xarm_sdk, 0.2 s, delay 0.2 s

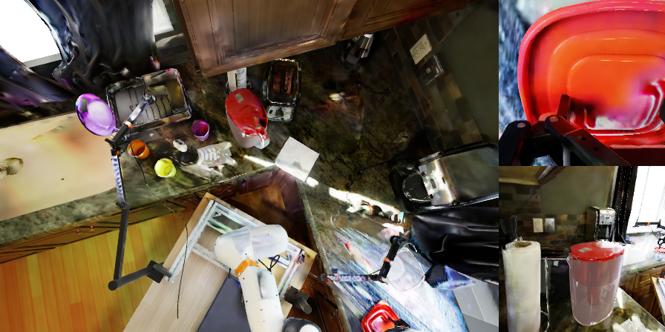R -21 -636 13, 12 28 -95, -92 40 0, 79. Camera 37 39 1354, 18 10 -98, 50 -86 1
arm.set_servo_cartesian([-21.3, -635.7, 12.5, 179.9, 17.9, -113.8])
arm.set_gripper_position(763)

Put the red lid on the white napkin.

arm.set_servo_cartesian([-19.5, -636.9, 12.5, 180.1, 17.5, -114.3])
arm.set_gripper_position(657)
